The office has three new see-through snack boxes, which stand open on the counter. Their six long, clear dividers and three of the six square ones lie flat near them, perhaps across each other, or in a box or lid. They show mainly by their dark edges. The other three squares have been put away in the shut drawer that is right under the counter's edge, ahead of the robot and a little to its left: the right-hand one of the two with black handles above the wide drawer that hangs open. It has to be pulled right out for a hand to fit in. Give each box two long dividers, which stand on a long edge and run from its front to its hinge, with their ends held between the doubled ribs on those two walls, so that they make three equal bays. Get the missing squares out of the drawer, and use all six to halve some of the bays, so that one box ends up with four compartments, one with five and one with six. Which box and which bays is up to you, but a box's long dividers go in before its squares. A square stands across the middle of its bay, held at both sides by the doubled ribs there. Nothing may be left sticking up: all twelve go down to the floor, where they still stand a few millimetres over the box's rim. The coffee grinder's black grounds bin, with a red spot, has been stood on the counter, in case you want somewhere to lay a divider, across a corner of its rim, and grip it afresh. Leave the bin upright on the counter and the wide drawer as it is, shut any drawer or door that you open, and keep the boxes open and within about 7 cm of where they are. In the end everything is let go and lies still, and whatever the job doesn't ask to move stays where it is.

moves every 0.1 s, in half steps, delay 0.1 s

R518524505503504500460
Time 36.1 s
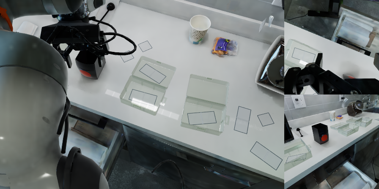C563 R459667354505595470400505499083e462595256

R536550511508508501460
R567590519514514501460
R589620523517518501460
R605636520520522501464
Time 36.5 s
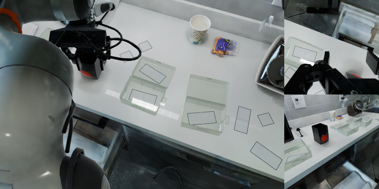C563 R465676358502597474400504505054e463595256

R609642519521522500473
R609642519523520499481
R608642520523518496490
R608640520523518496500
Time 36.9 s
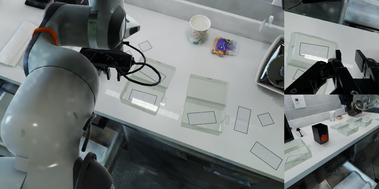C563 R481698362499599485402502519026e465596258

R606638521523516496500
R597624519520514496500
R588612519517514495500
R567584516513510497500
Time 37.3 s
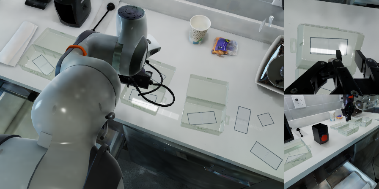C563 R496717365500600495404501529026e468596264

R550562512510506499500
R531534508507502499500
R517514507
R508502503
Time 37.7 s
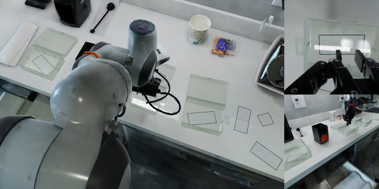C563 R501725367501600497405502532026e470597269

R505498503
R506498500
R506498500
R504498499
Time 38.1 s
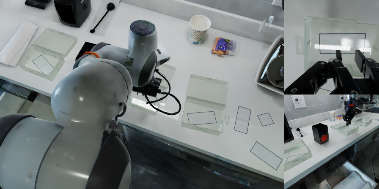C563 R502725367501600498405502532026e470597270

hold
hold
hold
R496498498
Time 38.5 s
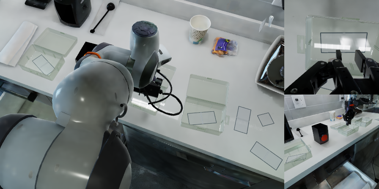C563 R502725367501600499405501531026e470597270

R496498498
R496496498
R497496500
hold
hold
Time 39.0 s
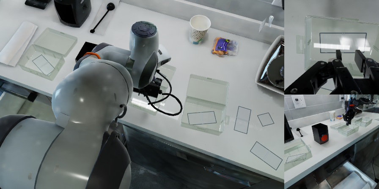C563 R502725367501600500405501531026e470597269

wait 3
R500520500
R499538498
R500554500
R503562503
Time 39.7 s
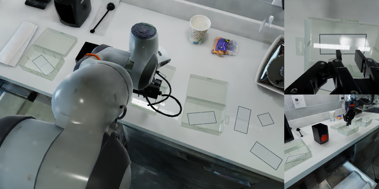C563 R501727366501600500405501531026e470597270

R504566507
R505566509
R504562510
R504556510
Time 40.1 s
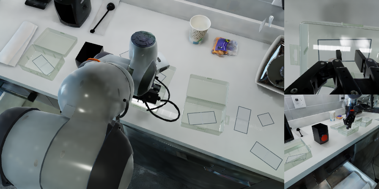C563 R501735366501600500405501532026e471599274

R504546510
R505538509
R505526509
R505518509
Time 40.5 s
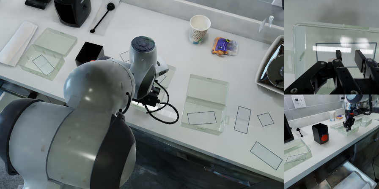C563 R501740366501600500405501532026e472600278

R505514509
R505512509
R505512509
R504512507
R504508507
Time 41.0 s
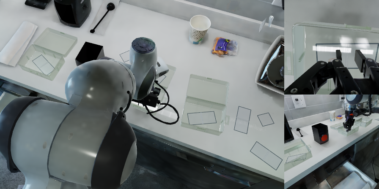C563 R501741366501600500405501532026e472600279

R504506507
R504506507
R502506506
R501506502
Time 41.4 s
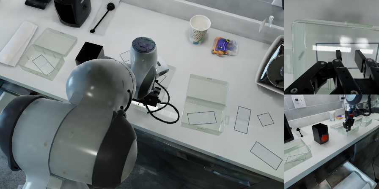C563 R502741367501600500405501531026e472600279

R500506500
R499506498
R499506498
R499506498
R499506496
R499506496
R499506496
R499506496
R499506496
R499508496
R499508496498500501474
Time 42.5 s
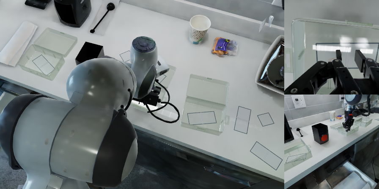C563 R502741367501600500405501531026e472600280

R499508496498500501474
R499508496498500501478
R499510493497500500487
R498510491497500500495
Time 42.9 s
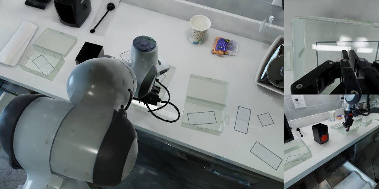C563 R502741368501600501405500531005e472600280

R498510491497500500495
R498510491497500500495
R498510491
R498510491
R498510491
R498510491
R498510491
R498510491
R498510491
R498510491
R498510491
R498510491
R498510491
R498510491
R498510491
R498510491
R498510491
R498510491
R498510491
R498488491
R498464491
R498440491
R496418490
R497398487
R497386484
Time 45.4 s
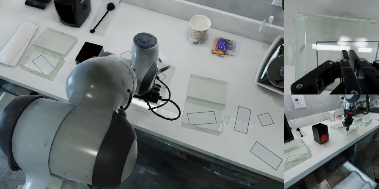C563 R502736369500600500405500531005e472600277

R493374483
R487366482499502498495
R452358497497516497495
R417352512497528497495
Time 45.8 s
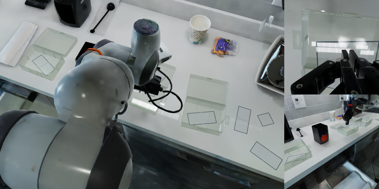C563 R501721371499600501405498532005e469597270

R382360526496540495495
R363372535496546495495
R350402541496552495495
R347430547496556495495
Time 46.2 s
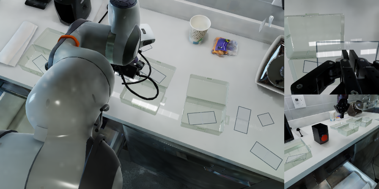C563 R481704379498600501413498550005e466596266

R345456551495560497495
R345474554495562497495
R350484560493562495495
R354488561493560495495
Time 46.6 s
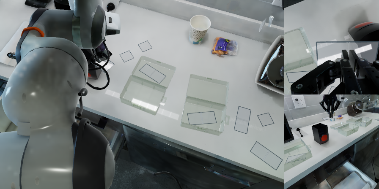C563 R455700388498600502431497572005e463597270

R383496552493550495495
R411504544495542494495
R456516525495530494495
R485524510495520491495
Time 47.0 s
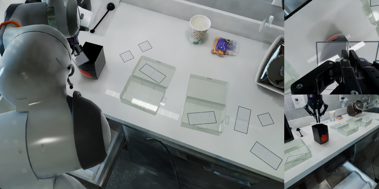C563 R437703395497600501447498584005e461600280

R504518502496512493495
R509510498499508493495
R509500498502506493495
R509496498503506492495
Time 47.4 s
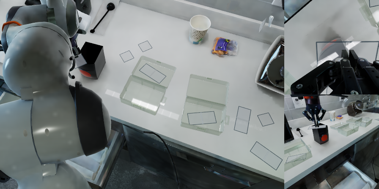C563 R437709396497600498449500586005e460602284

R510492496503506492495
R510492496503504492495
R509490495503504492495
R510488494503504492495
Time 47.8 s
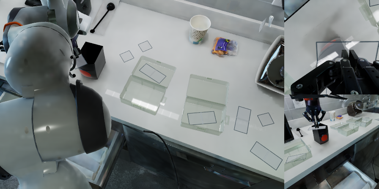C563 R437710396497600498449500586005e460602285

R509486492502504493495
R509484492502504493495
R509484492502504493495
R509484492502504493495
R508484491502504493495
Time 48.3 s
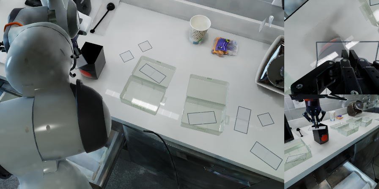C563 R437710397498600498450500586005e460602285

R505484490503504495495
R505486490
R504490489
R505498488
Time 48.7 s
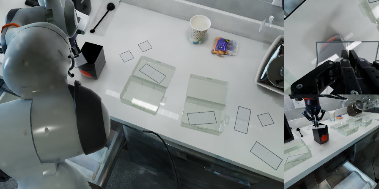C563 R437708397500600500451500587005e460602284

R505502490
R502504493
R500504497
hold
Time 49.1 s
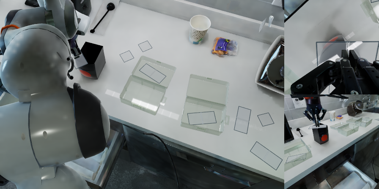C563 R438708395500600500451500587005e460601283

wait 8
R498504504
R500510506
R498514507
R498518507
R498520507
R498522507
R498520507
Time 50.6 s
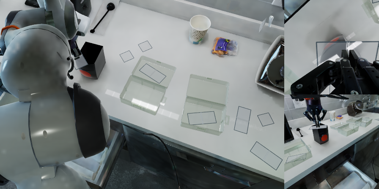C563 R438709395500600499451501587005e460601283

R497518508
R497514508
R498512510
R498512510
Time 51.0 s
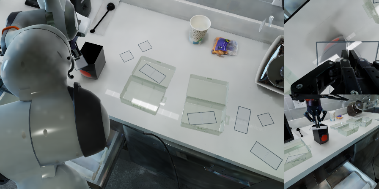C563 R438710395500600499451501587005e460601283

R499512508
R498512507
R500508506
R500504503
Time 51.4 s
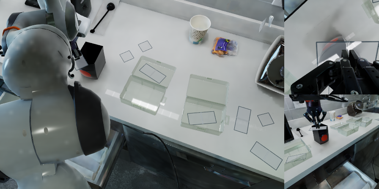C563 R438711396500600500451500587005e460602284

hold
hold
hold
R500498500499500498517
R500498500499500498517
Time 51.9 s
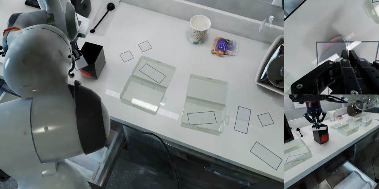C563 R438711396500600500451500587007e460602284

R500498500498500501515
R500498500498500501507
hold
hold
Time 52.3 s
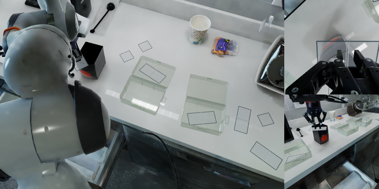C563 R438711396500600500451500587022e460602284

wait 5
R497484497498490501500
R497468497498480501500
R497466497498440501500
R497468497498404501500
R498476494498378501500
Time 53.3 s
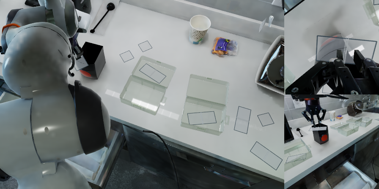C563 R438708397501600499433501574022e460602284

R498480491500366500500
R501482492500360500500
R501482492500358500500
R499482490500358497508
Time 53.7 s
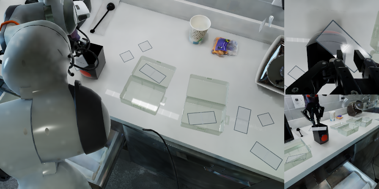C563 R437706397501600499401501514022e460602284

R499482490502360493508
R491488484511396467505
R484492479522432443500
R473496473536464426500
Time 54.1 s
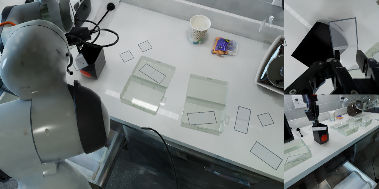C563 R437705397512599503410513459030e459602283

R460500466545480421500
R458502465551488421500
R464502465552492423500
R478504472552496423500
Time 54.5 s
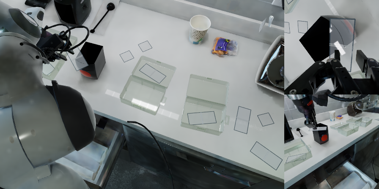C563 R431706393551582525429557459030e453602282

R483510480552496423500
R489522494552496423500
R491532502550496424500
R491538508549496425500
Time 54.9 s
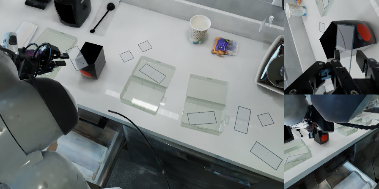C563 R431706389579545542461589477030e444607288

R488538513547494427500
R483532517538494440500
R482528519531496454500
R485516519520496474500
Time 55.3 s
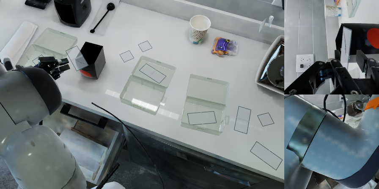C563 R431711389587507548495600496030e434617300

R486504518512496487500
R489496515507496496500
R489492512504496499500
R489494509503494500500
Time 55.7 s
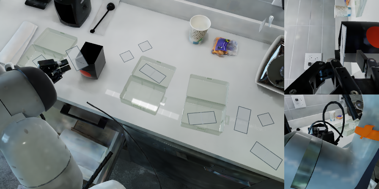C563 R431712390588500547501600500030e430623304

R490498506503494500500
R493500504503494500500
R494502502
hold
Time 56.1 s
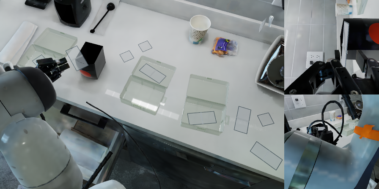C563 R430711391587499549501600501030e429623304

hold
R502504499
R503504497
R502504499
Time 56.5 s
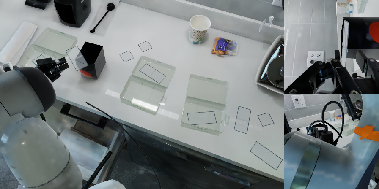C563 R429711391587498549501600502030e429623303

hold
hold
hold
R511500506
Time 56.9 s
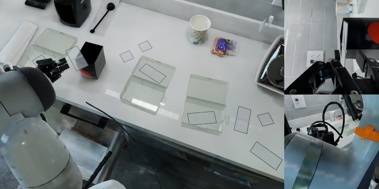C563 R430712391587498550501600502030e429623304

R522500513
R530498516
R534498518
R530496513
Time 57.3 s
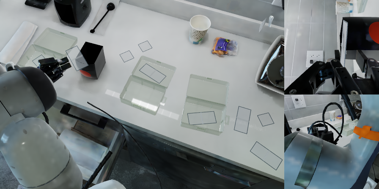C563 R432712393587498550501600502030e430623304

R526494512
R518494505
R510492502
R507492499
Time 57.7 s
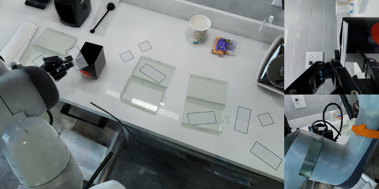C563 R435713395587498550501600502030e431623305

R504492499
R504492499497500503470
R504492499497500503470
R506492498498500501473
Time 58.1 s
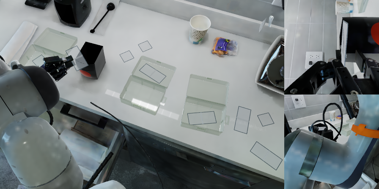C563 R435712395587498550501600502014e431623304

R506494498498500501482
R503496497497500500491
hold
hold
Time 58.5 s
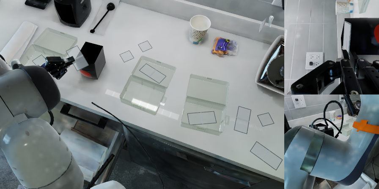C563 R436711395587499550500600502005e432622304

hold
hold
hold
hold
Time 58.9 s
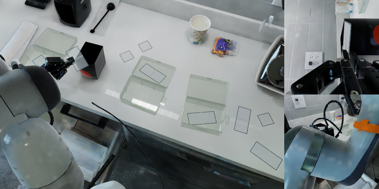C563 R436711394587499550500600501005e432621304

hold
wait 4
R488482495
R475462487
R479438482500506506496
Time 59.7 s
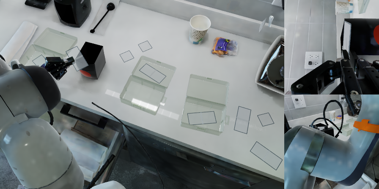C563 R435711394586500551500600500005e432620303

R487418476496514511496
R522434467491534526496
R552458462486550542496
R580482461492560555496
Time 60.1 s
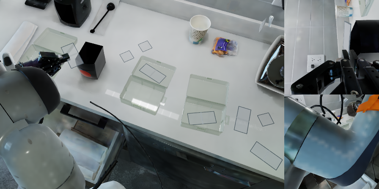C563 R435701390591510540491600498005e436615298

R596500464500562564496
R607508462508562567496
R611512456517560568496
R611510453524562567496
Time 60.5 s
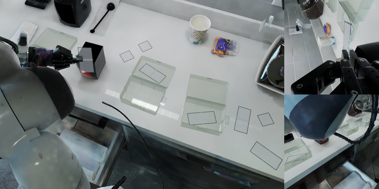C563 R451701386591540511460591505005e445609294

R613510446527562564496
R613510441528562563496
R610510438528562563496
R609510436530564564496
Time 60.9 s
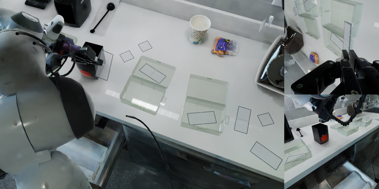C563 R469702381573567491438572531005e456602284

R606510436528564563496
R605508437527562564496
R603508439527562564496
R600510441527560564496
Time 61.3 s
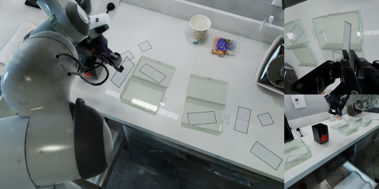C563 R487702374543588482434544561005e463598273

R599510446527560564496
R590524451530558556496
R582534457535556546496
R555550465531546532496
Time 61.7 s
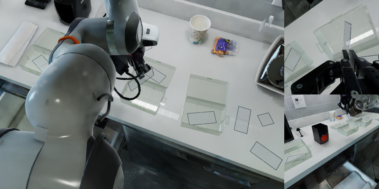C563 R505703368511599489447515583005e467596265

R532558472524536524496
R504558480513522515496
R489556488508512509496
R486544493502506506496
